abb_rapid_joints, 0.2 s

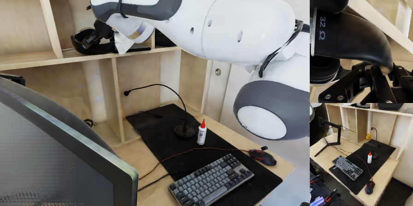R joints 29 50 -34 -43 57 138 -55, 901 267 518, 72 43 -54, -62 76 -22, 17. Camera 181 442 620, 73 -52 -45, -58 -82 0
MoveAbsJ [29.3,50.0,-34.2,-43.4,57.2,138.5,-55.0], vmax, fine, tool0;
g_MoveTo 17.4;

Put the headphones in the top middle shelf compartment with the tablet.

MoveAbsJ [29.1,50.3,-34.4,-42.8,56.9,137.9,-54.6], vmax, fine, tool0;
g_MoveTo 58.1;
